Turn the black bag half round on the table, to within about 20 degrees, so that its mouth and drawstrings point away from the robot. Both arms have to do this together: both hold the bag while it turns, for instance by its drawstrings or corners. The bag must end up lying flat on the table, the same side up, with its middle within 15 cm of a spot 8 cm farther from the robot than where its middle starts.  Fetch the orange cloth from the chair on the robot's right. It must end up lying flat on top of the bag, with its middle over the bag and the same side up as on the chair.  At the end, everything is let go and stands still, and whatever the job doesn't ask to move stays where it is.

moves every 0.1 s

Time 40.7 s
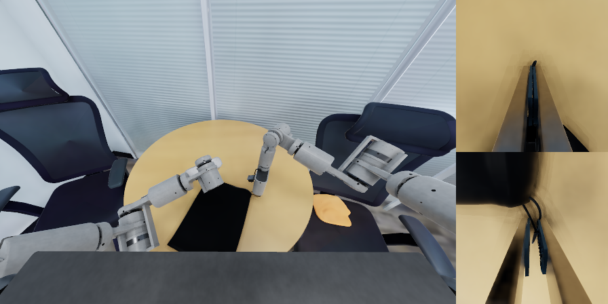C544 R539662349498600492529508595007e597586318 L470660375483586548587490549000e430613301 E500545

R488500521502480500494 L474501467499479500500
R486500518501480500494 L476501463499480500500e502512487
R483499516501481500494 L478501461500480500500e502512487
R483500512501484500494 L482501463500482500500
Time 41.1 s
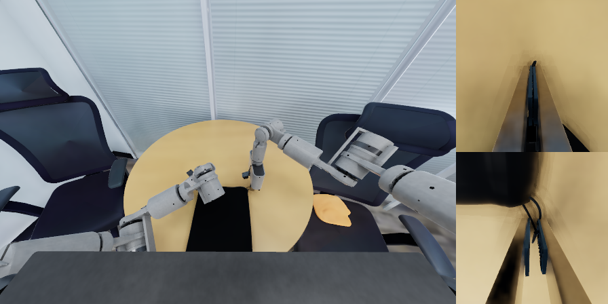C544 R535662355500600494501506600007e587581319 L460660361471586542570489571000e431618295 E500545

R484500509500485500494 L486502466500484500500
R486500507500488500494 L490502472499487500500
R487500504500491500494 L493501476499490500500
R490500502500494500494 L496501482500493500500
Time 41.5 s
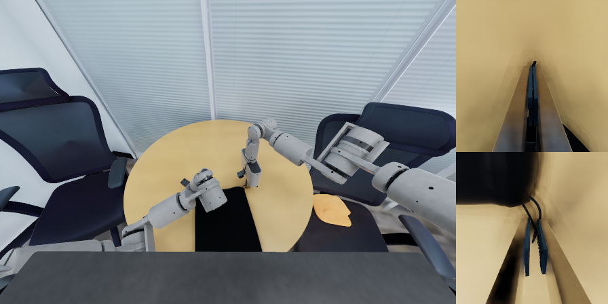C544 R529662359502600494479506598007e576576317 L455661348463586534553489584000e434621290 E500545

R493500502501497500494 L497501487500495500500
R496500501 L498500494
R498500501
hold
